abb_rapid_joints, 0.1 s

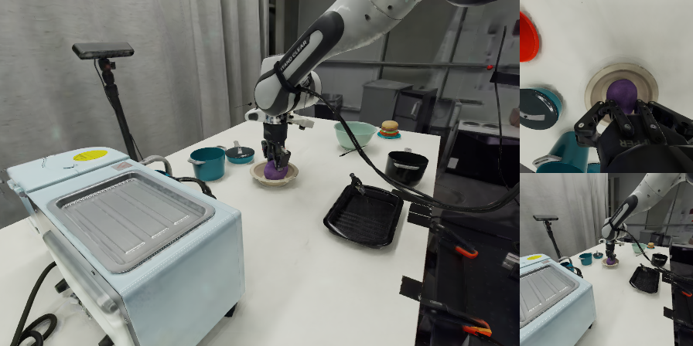R joints -2 41 -11 -95 11 135 -79, 670 -133 31, -1 0 -100, -88 48 0, 35. Camera 294 533 427, 48 -74 -47, -84 -54 -2
MoveAbsJ [-1.9,41.0,-10.7,-94.7,10.6,134.8,-78.7], vmax, fine, tool0;
g_MoveTo 35.2;

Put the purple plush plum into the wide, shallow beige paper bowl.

MoveAbsJ [-1.7,40.9,-10.7,-94.9,10.6,134.9,-78.6], vmax, fine, tool0;
g_MoveTo 74.7;
